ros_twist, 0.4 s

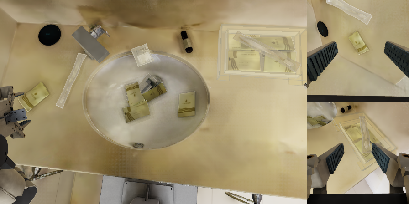R 517 -474 142, 51 58 -64, 83 -53 19, 52. L 374 316 141, 41 19 -89, -88 -16 -44, 76. Camera 280 -126 743, 22 11 -97, 10 -99 -9

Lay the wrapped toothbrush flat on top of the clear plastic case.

finished: true
